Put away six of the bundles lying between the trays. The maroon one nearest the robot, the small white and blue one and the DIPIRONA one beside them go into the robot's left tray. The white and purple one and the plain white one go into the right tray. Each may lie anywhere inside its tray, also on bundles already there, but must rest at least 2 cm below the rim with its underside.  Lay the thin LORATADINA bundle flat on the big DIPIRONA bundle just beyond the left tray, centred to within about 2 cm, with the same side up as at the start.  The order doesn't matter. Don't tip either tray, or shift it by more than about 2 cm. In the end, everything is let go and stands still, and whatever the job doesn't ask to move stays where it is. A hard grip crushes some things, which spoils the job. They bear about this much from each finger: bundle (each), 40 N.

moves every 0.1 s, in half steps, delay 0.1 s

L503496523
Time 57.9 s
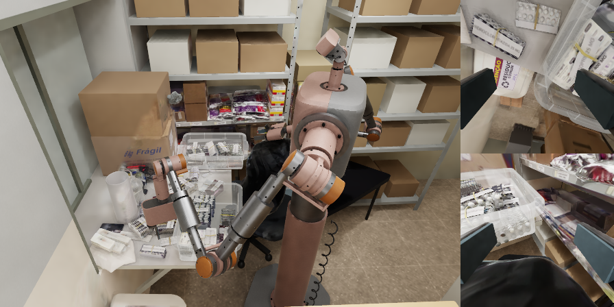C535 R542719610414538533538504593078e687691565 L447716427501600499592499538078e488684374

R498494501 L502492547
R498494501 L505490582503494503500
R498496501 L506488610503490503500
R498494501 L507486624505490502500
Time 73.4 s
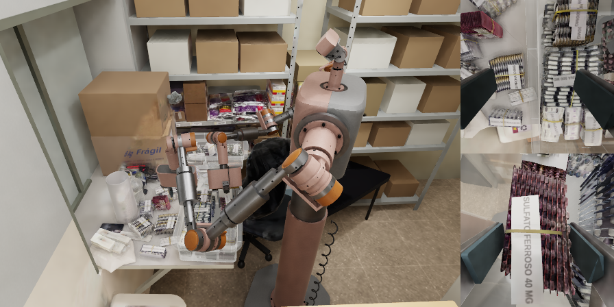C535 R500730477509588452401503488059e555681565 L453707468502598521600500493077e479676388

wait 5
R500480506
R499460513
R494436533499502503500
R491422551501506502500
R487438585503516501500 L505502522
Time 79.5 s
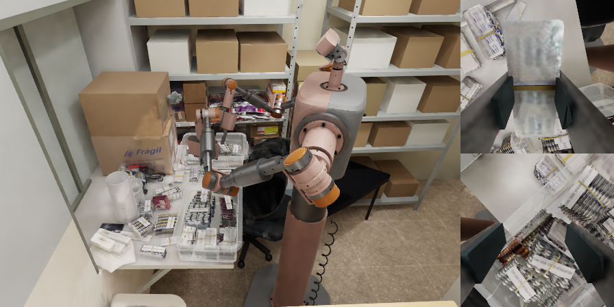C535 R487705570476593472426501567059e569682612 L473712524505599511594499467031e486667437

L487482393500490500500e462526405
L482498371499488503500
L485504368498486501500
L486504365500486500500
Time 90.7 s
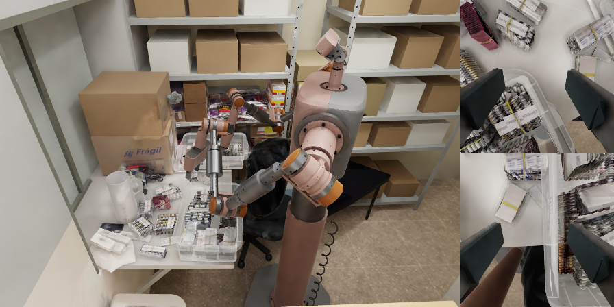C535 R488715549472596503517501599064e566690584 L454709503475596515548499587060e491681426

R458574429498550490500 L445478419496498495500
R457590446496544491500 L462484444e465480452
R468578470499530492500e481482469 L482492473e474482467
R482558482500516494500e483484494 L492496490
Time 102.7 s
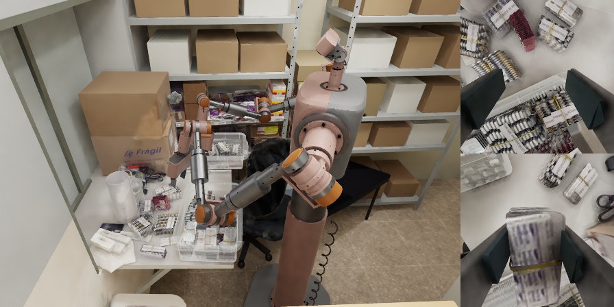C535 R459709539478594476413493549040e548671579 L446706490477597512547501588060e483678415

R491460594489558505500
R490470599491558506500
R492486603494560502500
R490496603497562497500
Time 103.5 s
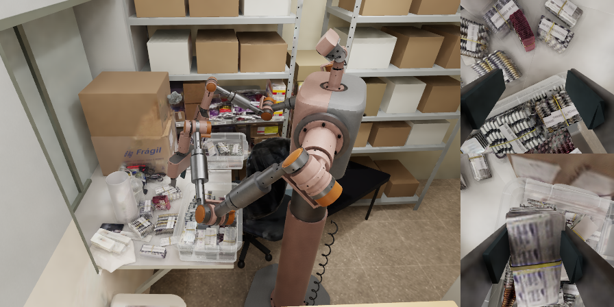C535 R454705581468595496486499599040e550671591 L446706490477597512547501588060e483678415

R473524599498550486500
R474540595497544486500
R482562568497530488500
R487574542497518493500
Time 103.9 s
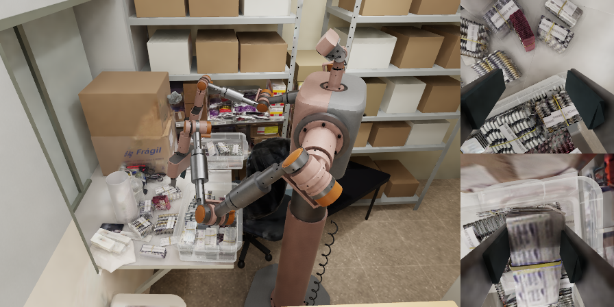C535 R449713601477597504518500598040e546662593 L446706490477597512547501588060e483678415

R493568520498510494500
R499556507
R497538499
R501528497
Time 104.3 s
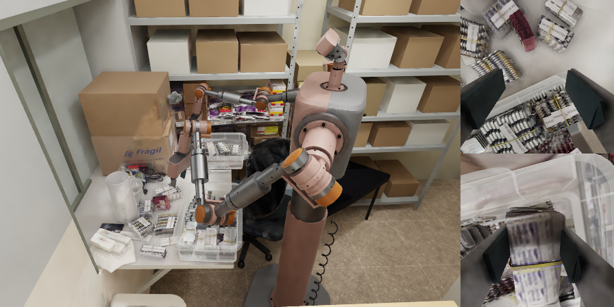C535 R447725603480598504523501597040e544660592 L446706490477597512547501588060e483678415

R501514497500500500516
R500504500500500500516e497500488
Re496498491
hold
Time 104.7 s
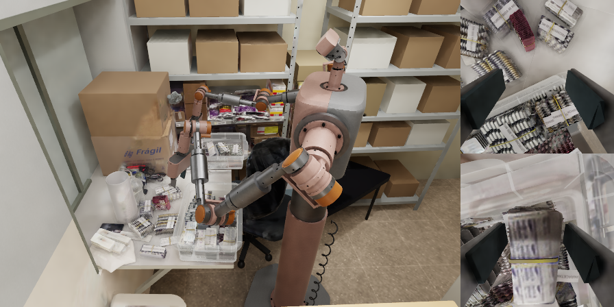C535 R447726603480598505523500597056e544660591 L446706490477597512547501588060e483678415

hold
hold
hold
hold
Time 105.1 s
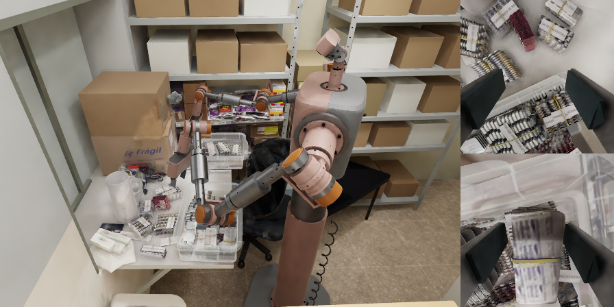C535 R447726602479598504523501597056e544660591 L446706490477597512547501588060e483678415

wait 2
R504482498 L484516515503504501500
R506464498 L471530529505506502500
R506444498 L448550547514510507500
R506430500 L430564563522516511500
R506436500 L428572566526518511509
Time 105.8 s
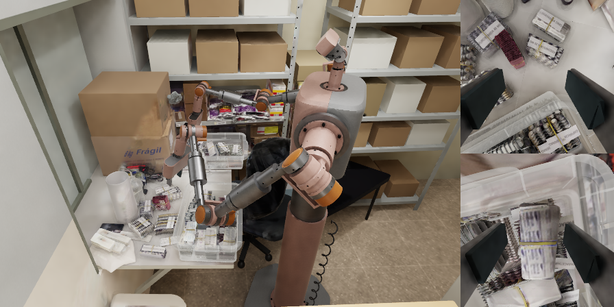C535 R449717602480598504522501597056e544660592 L436714502474593525556494582060e484679414

R504448500 L426574567529518512509
R502472499 L426574562527516508505
R500492500 L425572561526514505500e497494508
L443554545516506502500
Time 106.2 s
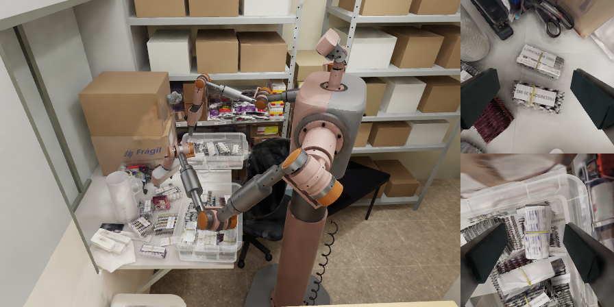C535 R449710602479598504522500597056e544659593 L420730515472584547568483571072e485681413

L461538531509502501500
L483518518
L496506502
L500500500
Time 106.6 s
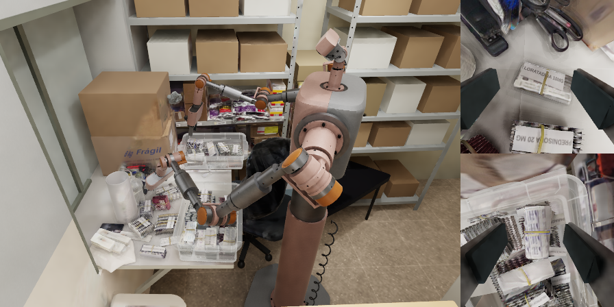C535 R449710602479598504522500597056e544659593 L415735519472582551569480570072e485679416

hold
L493518514
L488536529
L488544533
L485542532
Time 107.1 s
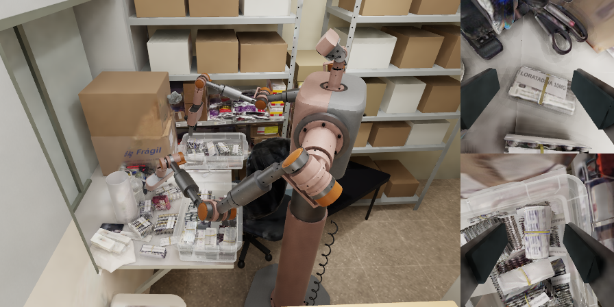C535 R449710602479598504522500597056e544659593 L413740523472582551569480570072e485678420

L491530525500502500500
L499518520e488476518
L513508523500510500500e486478508
L524502523498518501500
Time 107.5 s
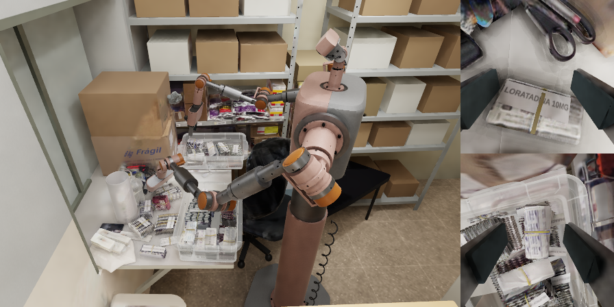C535 R449710602479598504522500597056e544659593 L413745529474581552572480566072e484673427

L531500524500518500500
L533500523500520500500
L535500522499520498500
L534498521501518497500
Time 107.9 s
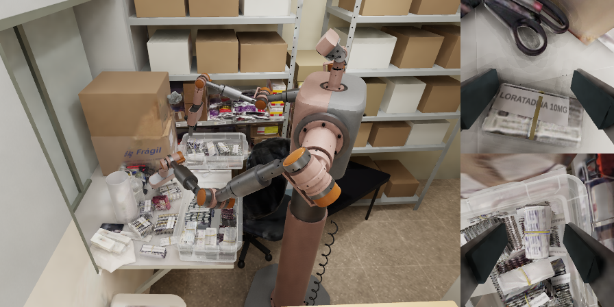C535 R449710602479598504522500597056e544659593 L419745534482581555581481555072e483671428

L535498518502518499500e491490499
L536500515500518500500e491488499
L538502513498520501500
L538500513500520500500
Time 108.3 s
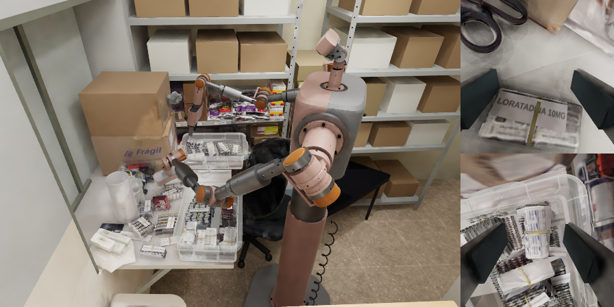C535 R449710602479598504522500597056e544659593 L427745537490581557587480544072e483670429

L539500510499518498500
L541500509499518498500
L542500507502518499500
L541500505502518499500
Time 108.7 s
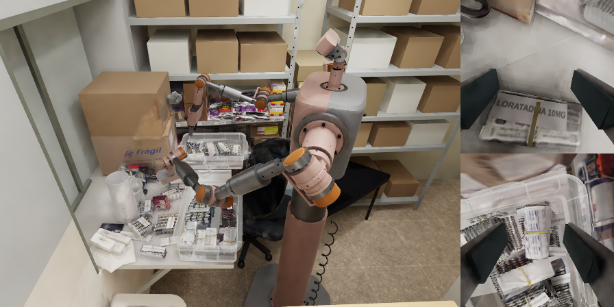C535 R449710602479598504522500597056e544659593 L436744540499581559593480529072e483670429

L542502502500518500500
L541502501500518500500
L539500499499516498500
L536500498499514498500
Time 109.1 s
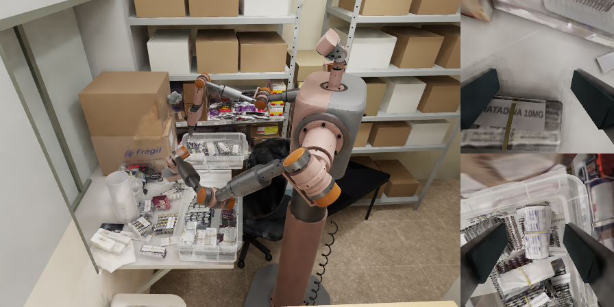C535 R449710602479598504522500597056e544659593 L443745540506581558596480518072e484671429

L522500500500508500500
L506502500
hold
hold
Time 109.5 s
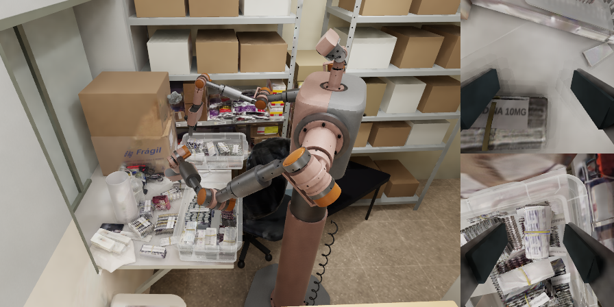C535 R449710602479598504522500597056e544659593 L447744540509581558597480513072e484672428

hold
L496482500
L494464500
L494458500496500502500
L492454501496498502500
L491456499490478502500
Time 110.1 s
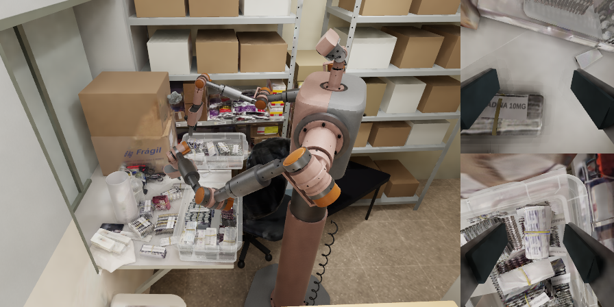C535 R449710602479598504522500597056e544659593 L446737540509582557597479515072e482670427

L491462495486460503500
L499464487481446506500
L502464480476430503500
L508480473477428501500e536518546
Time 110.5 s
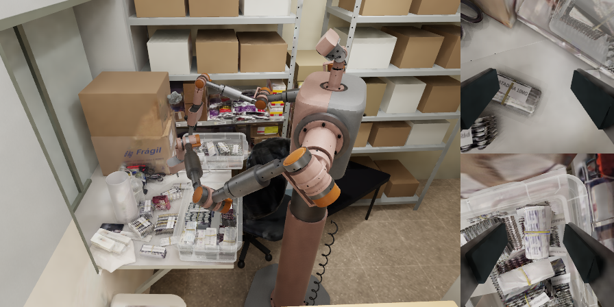C535 R449710602479598504522500597056e544659593 L444730537489589545583483553072e482669428

L512494467477426496500e547520558
L518514469479426491500
L516526476481432490500
L512528482488452492500
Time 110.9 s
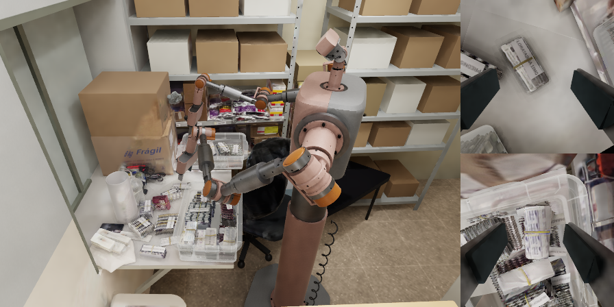C535 R449710602479598504522500597056e544659593 L447732529475596515534494594072e489671439

L508522488493470494500
L504512494497484497500
L502504499
hold
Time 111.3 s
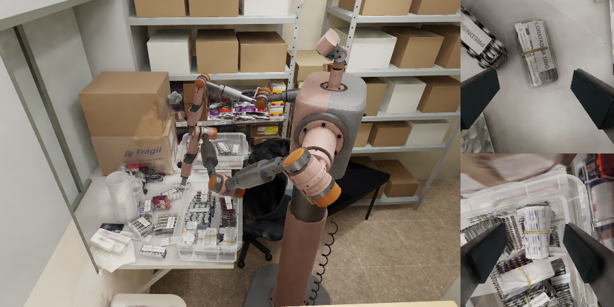C535 R449710602479598504522500597056e544659593 L447734528475596509520497598072e492670444

hold
hold
L497522503500504500500
L494546507499506503500
L493554503
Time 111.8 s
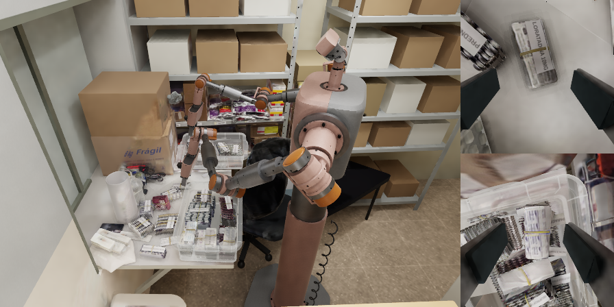C535 R449710602479598504522500597056e544659593 L447737528475596509522497598072e493670444

L493554503
L493540503
L494526500
L496512500500502500495
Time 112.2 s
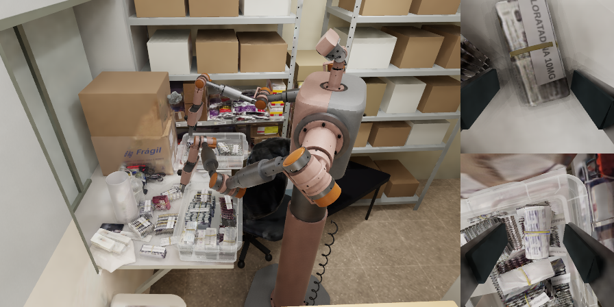C535 R449710602479598504522500597056e544659593 L446747529475596508523498597072e493669445

L499504498500502500495
L500500500500500500492
L501498502500500500492
L500500500500500500492
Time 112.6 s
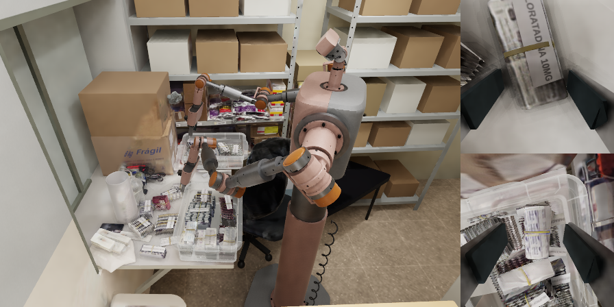C535 R449710602479598504522500597056e544659593 L446748529475596509523497597061e493668446

L500500500500500500492
L500500500500500500492
L500500500500500500492
L500500500500500500492
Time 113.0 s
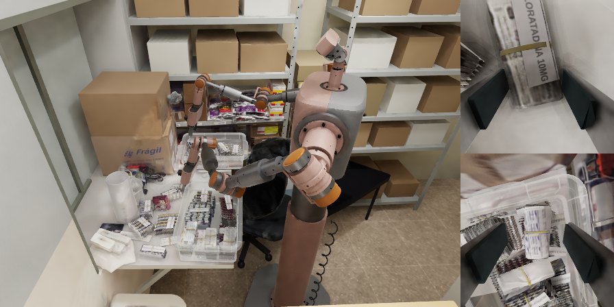C535 R449710602479598504522500597056e544659593 L446748529475596509523497597052e493668446

L500500500500500500495
L500500500500500500495
L500500500500500500506
hold
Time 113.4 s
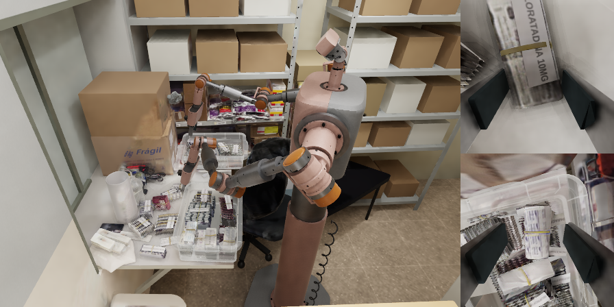C535 R449710602479598504522500597056e544659593 L446748529475596509523497597052e493668446

hold
hold
L500484500
L500466500
L499460503
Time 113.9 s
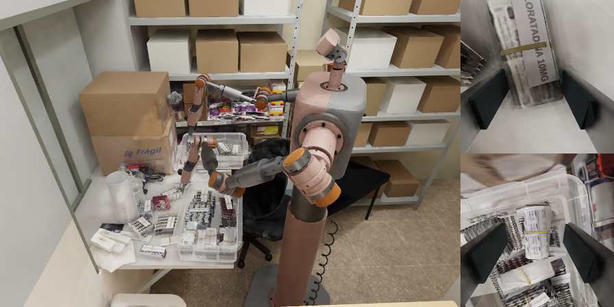C535 R449710602479598504522500597056e544659593 L446745530475596509524497597052e492668445

L498462501e502502499
L500478500e507506501
L499492503
hold
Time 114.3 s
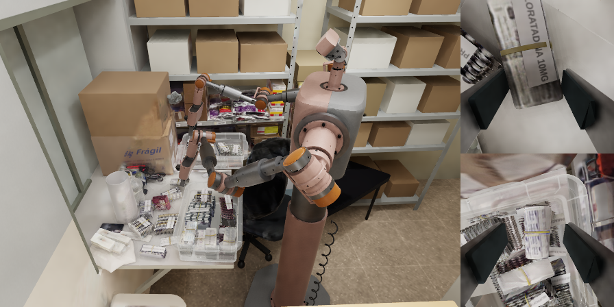C535 R449710602479598504522500597056e544659593 L445740529474596509523497597052e492668445

hold
hold
L500482500
L500462500
L499440492500504500500
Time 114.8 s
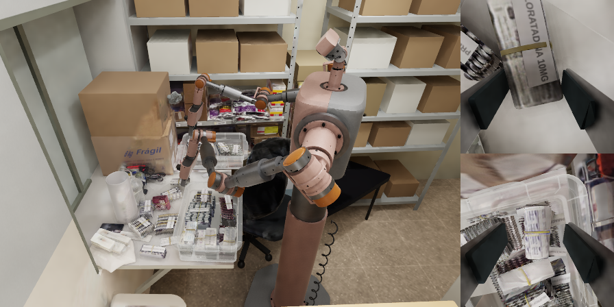C535 R449710602479598504522500597056e544659593 L446738529475596509523497597052e491668444

L495422483500510500500
L488424453500528500500
L482430434501546502500
L474452415501554502500
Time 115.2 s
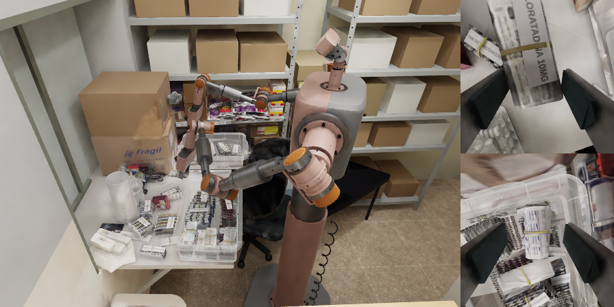C535 R449710602479598504522500597056e544659593 L445723523477596513540498592052e485667436

L474470409500560500500
L474484405500562500500
L475492407500562500500e478512399
L476494408500564500500e485508409
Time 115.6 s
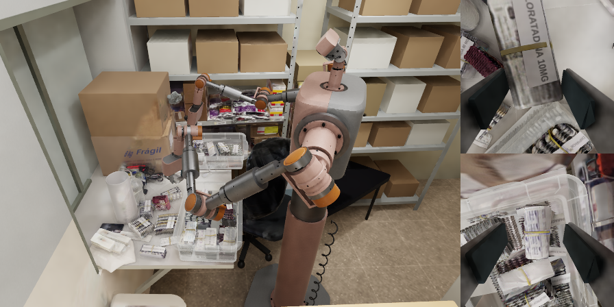C535 R449710602479598504522500597056e544659593 L439716502485596523582499557052e475667411

L479496411500564500500
L478500409500564500500
L480502409500562500500
L482506408500562500500
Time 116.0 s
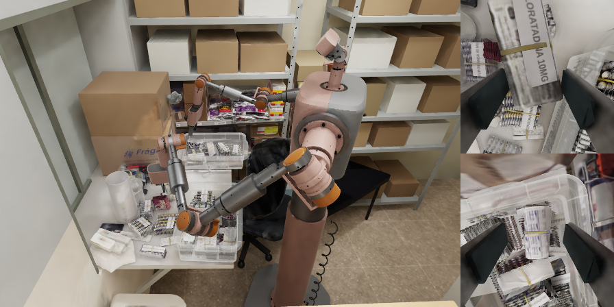C535 R449710602479598504522500597056e544659593 L436717484499596527600499508052e472666393

L483512405500562500500
L482532408500558500500
L481548411500554500500
L486560434499540498500
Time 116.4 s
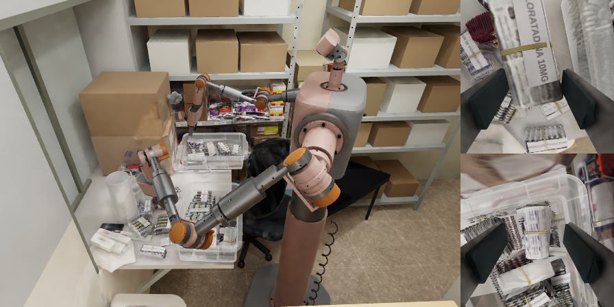C535 R449710602479598504522500597056e544659593 L433721468509596526593500464051e471663382

L493570455499528498500
L497562477500514500500
L500554489
L501540497
